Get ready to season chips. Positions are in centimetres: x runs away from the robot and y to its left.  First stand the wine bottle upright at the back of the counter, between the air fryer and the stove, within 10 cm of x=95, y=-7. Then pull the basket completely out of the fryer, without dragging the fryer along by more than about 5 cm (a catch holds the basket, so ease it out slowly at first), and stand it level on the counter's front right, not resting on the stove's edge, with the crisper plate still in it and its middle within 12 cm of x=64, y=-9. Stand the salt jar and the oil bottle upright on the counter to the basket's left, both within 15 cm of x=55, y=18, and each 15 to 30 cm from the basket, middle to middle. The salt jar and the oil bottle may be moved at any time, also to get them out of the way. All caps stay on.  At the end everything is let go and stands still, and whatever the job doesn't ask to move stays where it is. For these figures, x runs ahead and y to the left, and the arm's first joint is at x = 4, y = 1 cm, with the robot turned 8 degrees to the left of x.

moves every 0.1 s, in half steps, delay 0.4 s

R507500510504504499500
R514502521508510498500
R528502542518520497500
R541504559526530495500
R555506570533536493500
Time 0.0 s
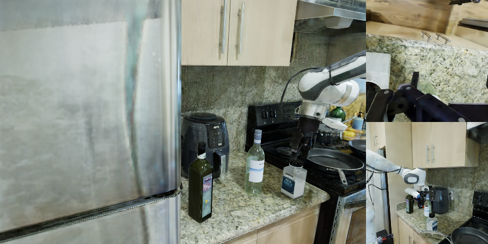C514 R613588446480597488422477442088e646494339

R560508573535540490500
R542504548527530493500
R536502542525526493500
R532500541523524494500
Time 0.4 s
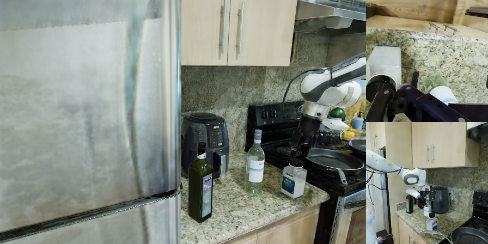C514 R617588454480598500415483450088e645494338

R534498540523524492500
R526498528517520493500
R523500525515518494500
R521500523515516494500
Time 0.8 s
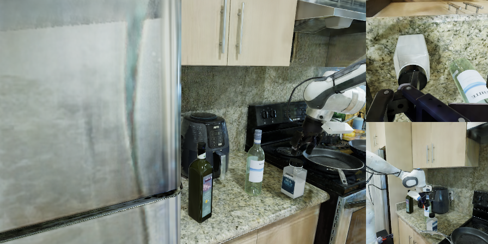C514 R624590463484597515408491461088e644494338

R520500521513514494500
R518502520511512495500
R517502518511510495500
R514502515509508493500
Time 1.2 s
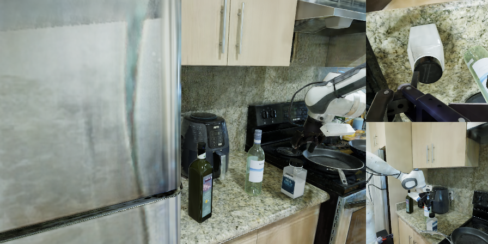C514 R627589468487596524405495469088e643494337

R514502515507508494500
R513502515509510493500
R513502517509510495500
R511502511507506496500
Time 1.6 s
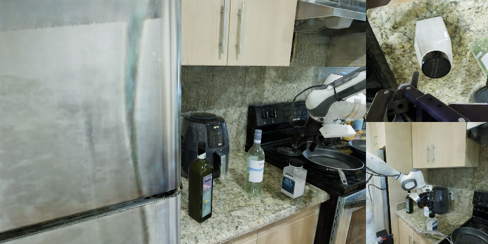C514 R629589470489595529404497473088e642493337

R508502506503504497500
R507500504
R505500505
R505500505
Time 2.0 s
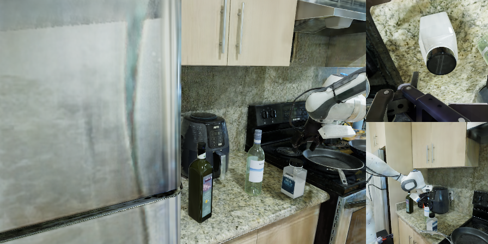C514 R630589472490594532403498476088e642493337

R505500505
R505500503
hold
hold
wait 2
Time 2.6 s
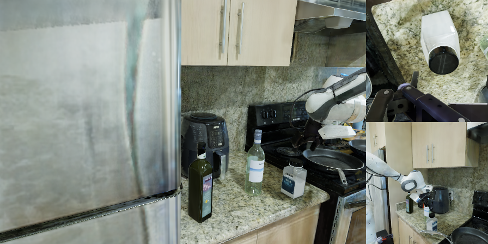C514 R631589472491594533403499477088e642493338

hold
hold
R499516504
R497530511
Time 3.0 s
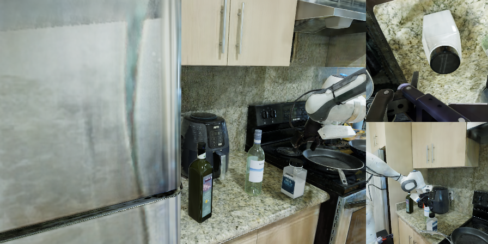C514 R631590472492594533403500478088e641493338

R495554520
R493570527
R492580531
R488580532
R489558526
R490544524
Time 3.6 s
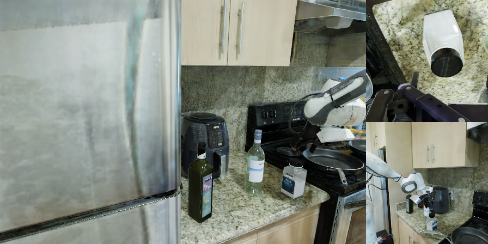C514 R631594474493594534402501478088e641493341

R493532521
R494516516
R495506514
R497500511501496502460
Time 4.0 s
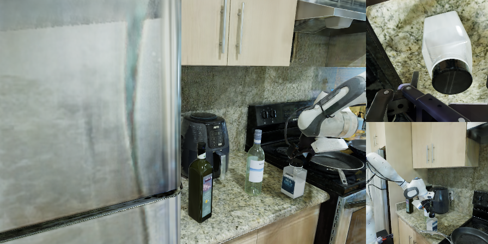C514 R630606477494594533402501479088e638492351

R497496511501496502460
R496496509501496504460
R496496509501496502460
R496496509501496502460
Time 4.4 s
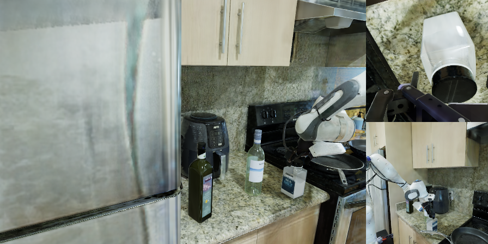C514 R630608478494594533402501479085e637492355

R498498509501496502460
R498498507501498502460
R497498505500500500460
R499486502500500500460
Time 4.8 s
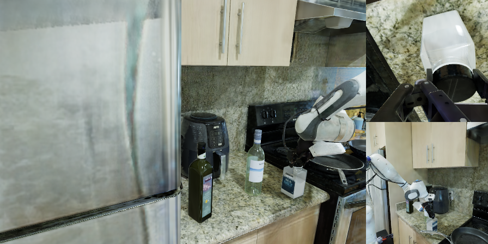C514 R630608478493594533402501478054e638492355

R498474501
R498456501
R500438500
R500440500
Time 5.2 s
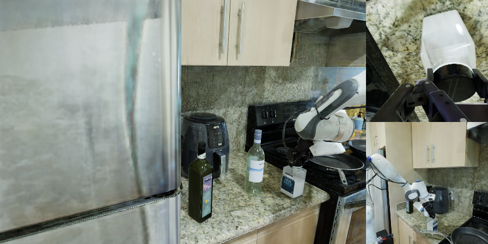C514 R630608479493594533403500477054e638492356

R499448496
R500460492
R501468489
R501472489
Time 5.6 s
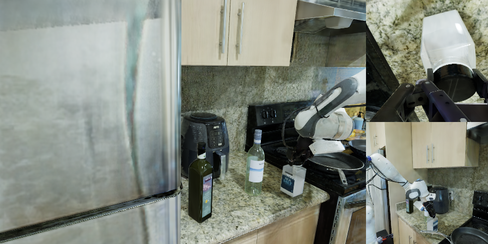C514 R629606480492594532403500477054e638492355

R501472489
R502472491
R504478493
R505488495
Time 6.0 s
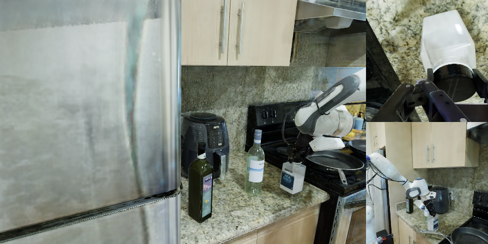C514 R629604480492594533403500477054e638492354

R503500495
R501508498
R499510498
R498510499
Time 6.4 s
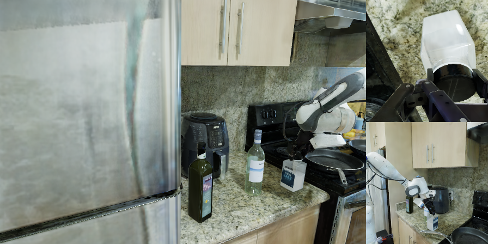C514 R629600480492594534403500477054e639492351

R498506501
R499504504
R502502506
R502502506
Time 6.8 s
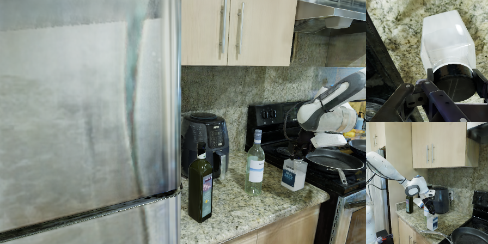C514 R629600479492594533403500477054e639492350

R502502506
R489500499500498500490
R479500491
R454500475500492500490
R432500459500488500490
R417498446502486501490
R410494438502484501490
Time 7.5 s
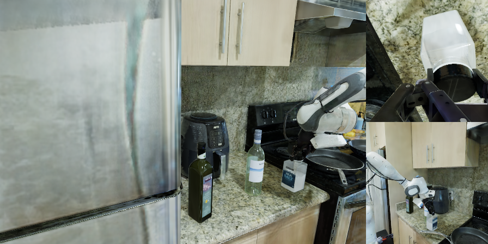C514 R629600478492594533403500477054e639492350

R412490435503484503490
R413488435503484503490
R413488435503484503490
R415490434503484503490
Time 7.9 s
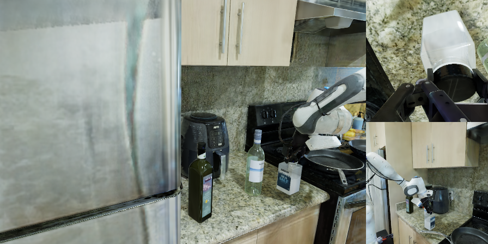C514 R619602474492595531404501471054e638492347

R413490435501484504490
R413492435501484504490
R414490437501486504490
R413492435501486504490
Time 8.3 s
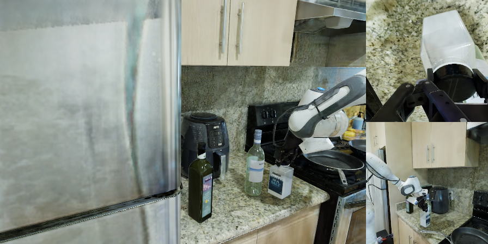C514 R608602467489594531407501464054e639492342

R413492435499486504490
R413492435499484504490
R413492435499484504490
R418492438499486504490
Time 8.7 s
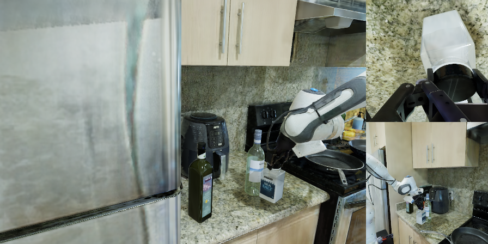C514 R595601459487594531410502457054e640493338

R426492442497488505490
R443492451497492505490
R458504462497494505490
R471512471497496505490
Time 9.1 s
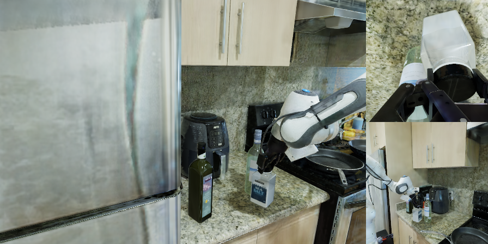C514 R581601450485594530414503449054e641494336

R477518475497498505490
R478518479498498507490
R477518484498498507490
R480518487498498507490
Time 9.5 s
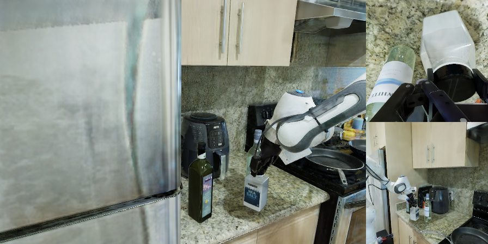C514 R574602445484594530416503445054e641494335

R483520490497500505490
R484520494497500505490
R486518495497500505490
R486512495498500507490
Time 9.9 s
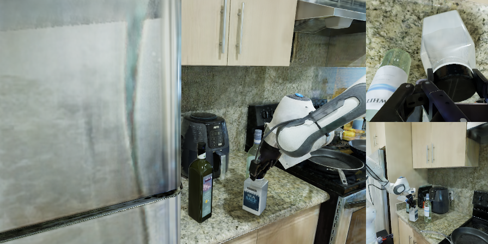C514 R573605443483594529417503444054e641494336

R486506495498500507490
R486502495
R488500495
R488500495
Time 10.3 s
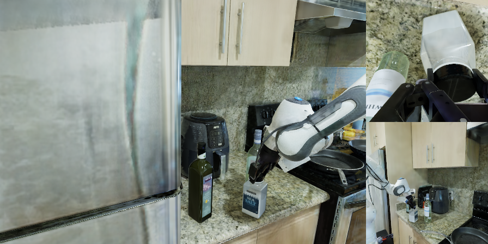C514 R573607443483594529417503444054e640493337

R488500495
R490500494
R495500497
hold
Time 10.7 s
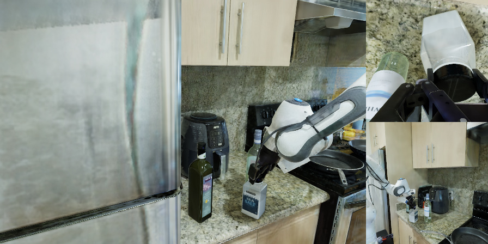C514 R573608443483594529417502445054e639493338

hold
hold
hold
hold
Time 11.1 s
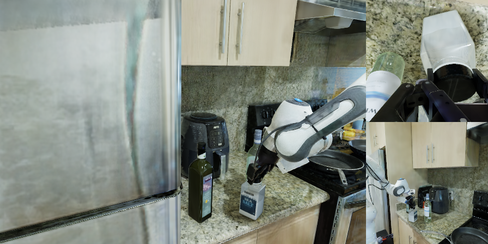C514 R571608442481594528417500445054e640493338

hold
hold
R500500500500500500534
R500500500500500500534
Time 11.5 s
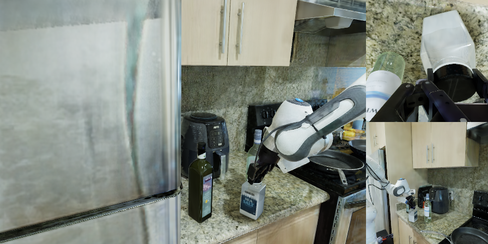C514 R571608443481594528417500444054e640493338

R500498500500500500534
R503502497499500498526
R508490490497500497517
R510476485497500497508
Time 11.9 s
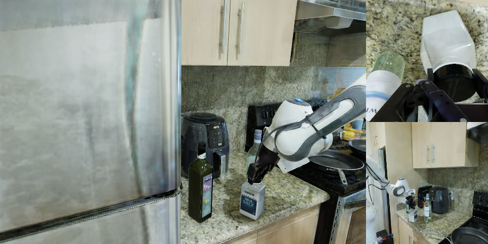C514 R571608443480594528417500444058e640493338

R503442474499498498500
R494412464500496500500
R460398461505488505500
R431394459508484508500
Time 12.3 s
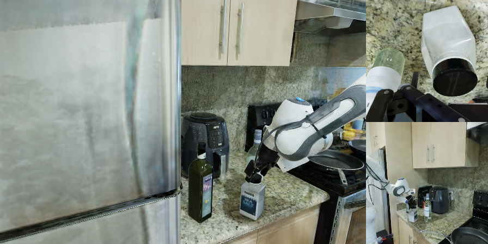C514 R571606443480593530417500444088e642494336

R406406460511478509500
R392418463511476509500
R388428469511476509500
R385430476513476509500
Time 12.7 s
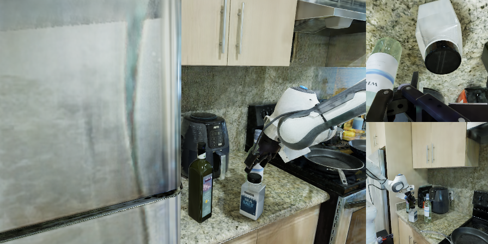C514 R566592440475591532420499440088e647496330

R383432483513478511500
R382434485515478510500
R391448489513480509500
R400458492510482508500
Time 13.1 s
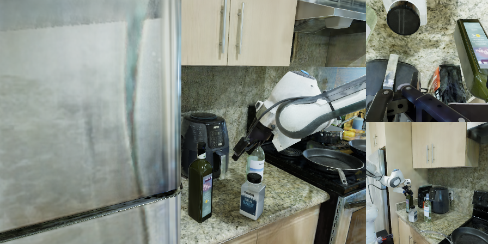C514 R551579436465587535427498432088e651497328

R423474499507486504500
R440484502504490501500
R462498504502494499500
R474506505
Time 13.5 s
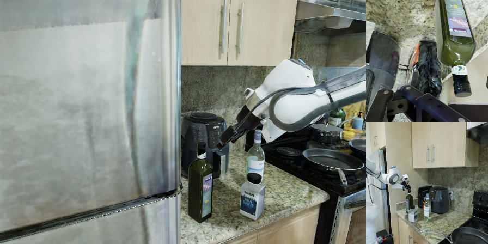C514 R535567432454581538435499424088e651497331

R484510502
R488512501
R488512501
R488512501
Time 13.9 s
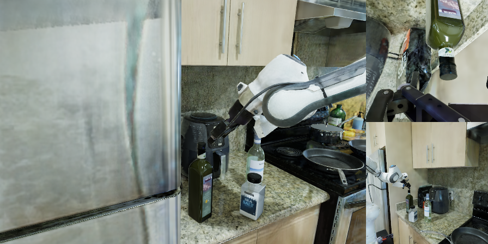C514 R528563432450578538439500421088e649495333

R490512503
R493508504
R497504503
hold
R503498503
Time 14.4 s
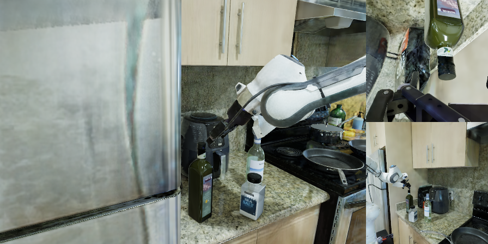C514 R527564431451579537440500420088e648495334

R505498503
R505498503
R504500501
hold
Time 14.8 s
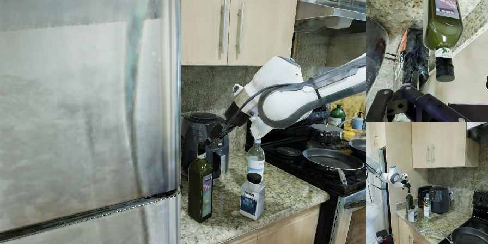C514 R526564432451579537440500420088e647494335

hold
hold
hold
hold
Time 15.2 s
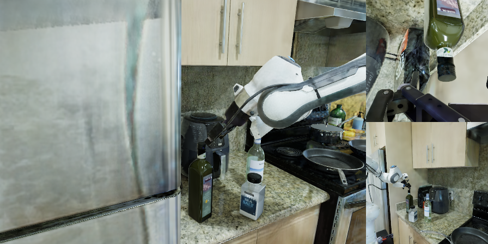C514 R526564432451579537440500420088e646494335

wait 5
R495512504500500500495
R486526510500500500495
R472546520500500500488
R460564530500500500492
R451576534499500498487
R450576537498500499493
R459556530498500499494
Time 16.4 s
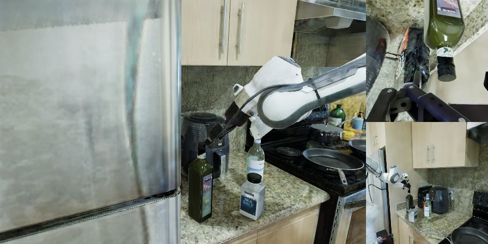C514 R525565433451579537440500420081e645494337

R462540527
R465528522
R471516516
R478510512
